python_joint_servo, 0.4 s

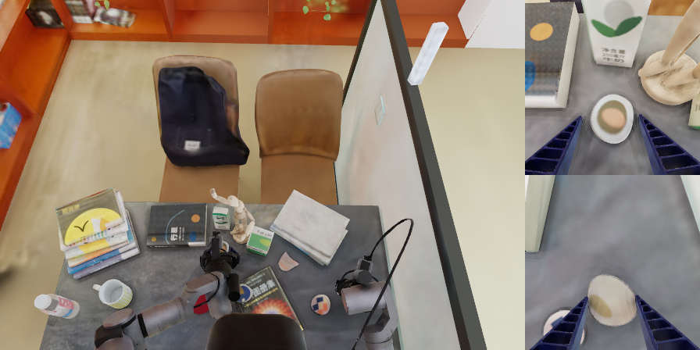R joints -1 -29 -2 -122 -22 97 -57, 299 -342 58, 29 -12 -95, -36 -93 0, 56. L joints -34 29 -59 -93 -9 70 9, 447 112 15, 72 7 -69, 9 -100 -1, 70. Camera 80 -27 1278, 47 -1 -88, 1 -100 1
right.servo_j([-0.014, -0.503, -0.037, -2.127, -0.388, 1.686, -1.001])
right.gripper.move(0.056)
left.servo_j([-0.600, 0.500, -1.038, -1.626, -0.160, 1.215, 0.155])
left.gripper.move(0.070)

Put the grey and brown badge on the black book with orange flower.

right.gripper.move(0.044)
left.servo_j([-0.604, 0.488, -1.040, -1.596, -0.167, 1.194, 0.148])
